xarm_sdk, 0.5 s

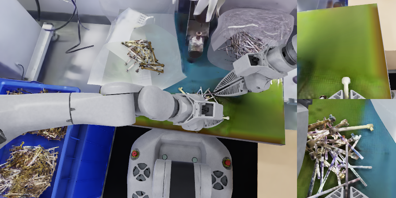R 483 -98 31, -12 52 -85, 97 23 0, 4. L 397 -98 25, 12 -64 -76, -99 1 -17, 5. Camera 219 50 734, 30 12 -95, 10 -99 -9
right.set_servo_cartesian([483.1, -97.7, 31.4, 179.9, -32.0, 103.4])
right.set_gripper_position(30)
left.set_servo_cartesian([397.1, -98.4, 24.9, -167.5, -39.3, -98.5])
left.set_gripper_position(38)

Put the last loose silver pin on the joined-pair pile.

right.set_servo_cartesian([479.5, -99.4, 26.2, 179.9, -32.0, 103.5])
right.set_gripper_position(50)
left.set_servo_cartesian([396.7, -99.6, 25.0, -167.4, -39.3, -98.6])
left.set_gripper_position(80)
